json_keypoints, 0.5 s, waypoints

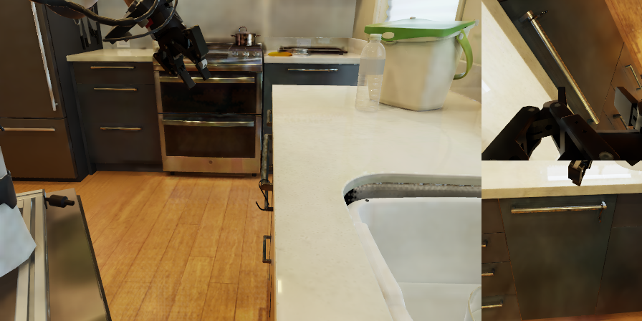R 420 107 115, 43 -26 -86, -34 84 -42, 53. Camera 141 -613 237, 44 82 -38, 88 -47 0
{"arm": {"points": [368.7, 138.5, 218.3, 432.8, 76.3, 130.1, 407.8, 138.1, 99.1]}}

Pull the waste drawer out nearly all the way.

{"arm": {"points": [416.0, 166.2, 102.1, 499.5, 97.0, 42.4, 476.0, 132.7, -0.8]}}
